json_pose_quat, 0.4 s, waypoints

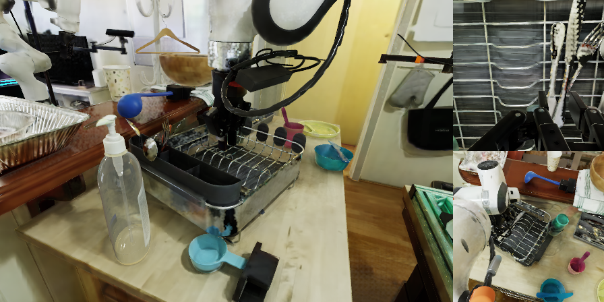R 593 153 154, 0 -3 -100, 28 96 -3, 26. Camera 391 614 380, 36 -82 -44, -91 -42 4
{"arm": {"position": [0.593, 0.153, 0.154], "rotation": [0.003, 0.143, 0.990, -0.017], "gripper": 0.026}}

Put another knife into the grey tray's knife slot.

{"arm": {"position": [0.591, 0.158, 0.133], "rotation": [0.003, 0.148, 0.989, 0.000], "gripper": 0.025}}
